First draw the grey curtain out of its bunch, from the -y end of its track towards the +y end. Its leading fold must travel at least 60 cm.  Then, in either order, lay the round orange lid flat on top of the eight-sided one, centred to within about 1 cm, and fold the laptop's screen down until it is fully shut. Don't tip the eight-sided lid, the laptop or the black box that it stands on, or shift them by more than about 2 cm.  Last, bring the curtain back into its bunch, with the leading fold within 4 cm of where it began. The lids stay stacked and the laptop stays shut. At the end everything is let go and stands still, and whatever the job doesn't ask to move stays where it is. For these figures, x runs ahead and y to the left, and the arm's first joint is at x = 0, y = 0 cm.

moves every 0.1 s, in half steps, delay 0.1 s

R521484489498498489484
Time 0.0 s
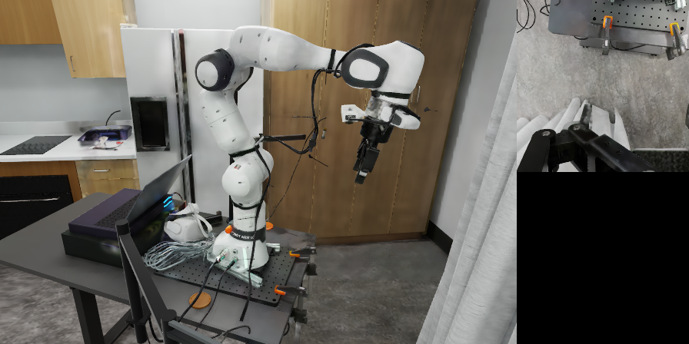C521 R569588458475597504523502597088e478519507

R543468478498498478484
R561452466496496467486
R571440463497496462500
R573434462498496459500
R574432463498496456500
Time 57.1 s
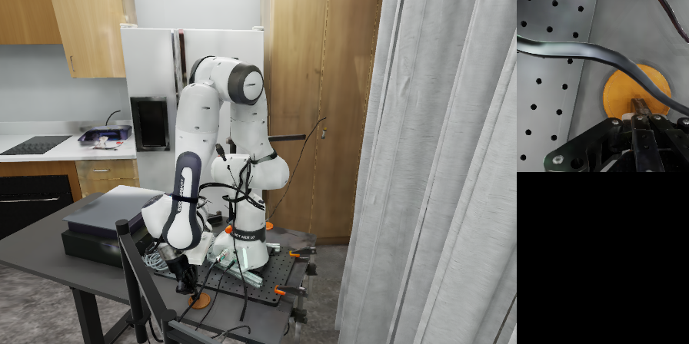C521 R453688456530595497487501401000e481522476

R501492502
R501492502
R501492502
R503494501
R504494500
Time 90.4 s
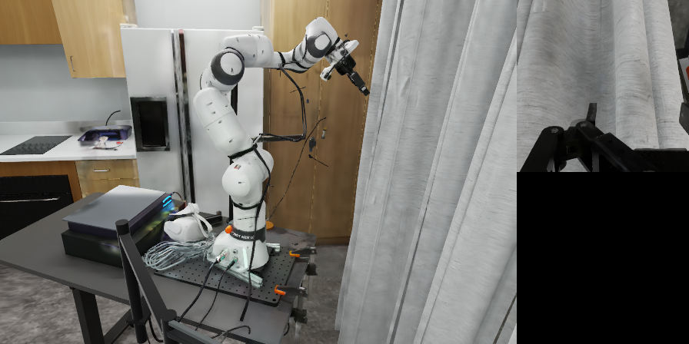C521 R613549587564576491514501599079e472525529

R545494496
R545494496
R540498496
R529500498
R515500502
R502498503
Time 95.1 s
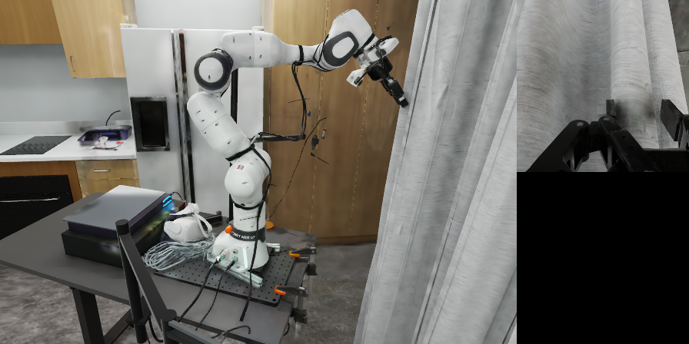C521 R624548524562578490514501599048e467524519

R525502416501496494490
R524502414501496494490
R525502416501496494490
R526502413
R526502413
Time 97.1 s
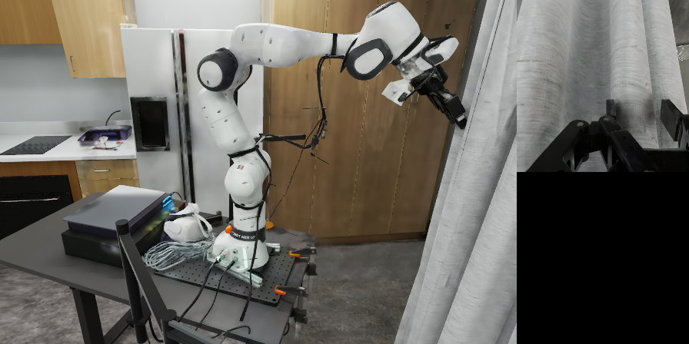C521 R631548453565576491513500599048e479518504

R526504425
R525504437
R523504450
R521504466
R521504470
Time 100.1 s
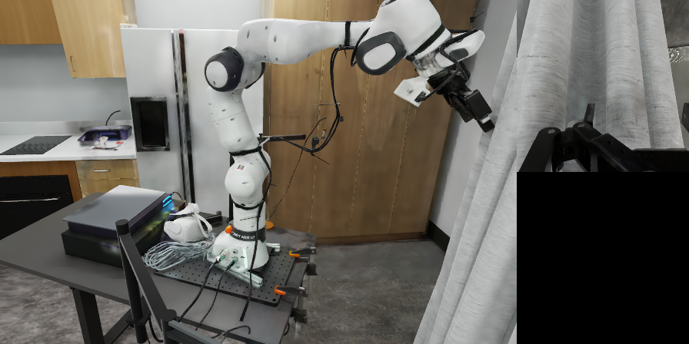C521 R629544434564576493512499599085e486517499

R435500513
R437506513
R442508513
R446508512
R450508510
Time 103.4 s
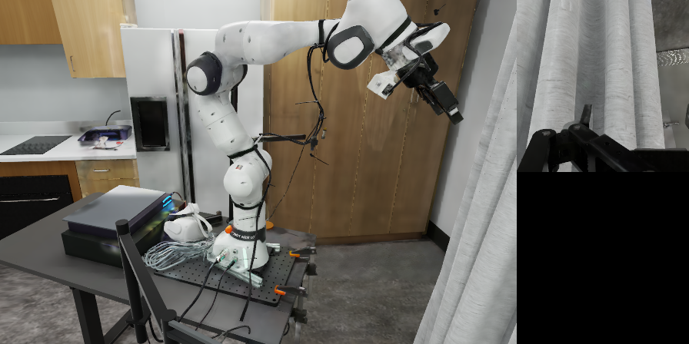C521 R614542437564576491513500599087e473520505

hold
hold
hold
hold
hold
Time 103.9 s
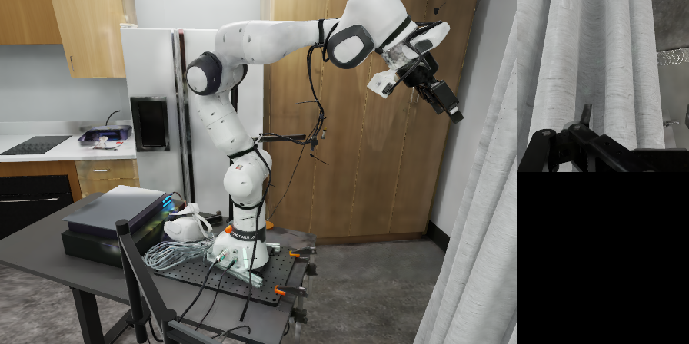C521 R614541437564576491513500599087e473520505

hold
hold
hold
hold
hold
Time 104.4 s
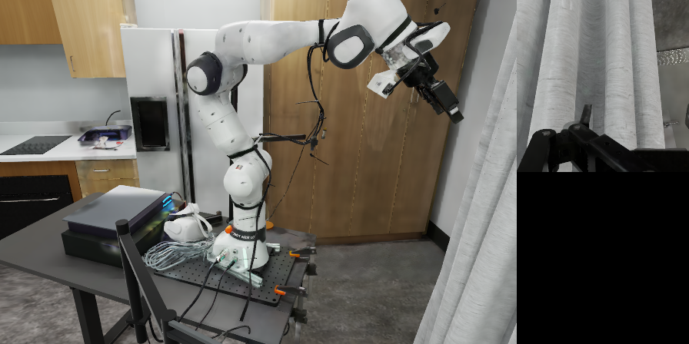C521 R614541437564576491513500599087e473520505

hold
hold
hold
hold
hold
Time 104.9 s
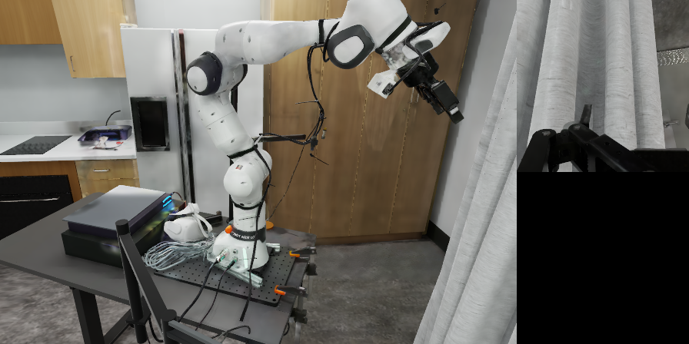C521 R614541437564576491513500599087e473520505

done
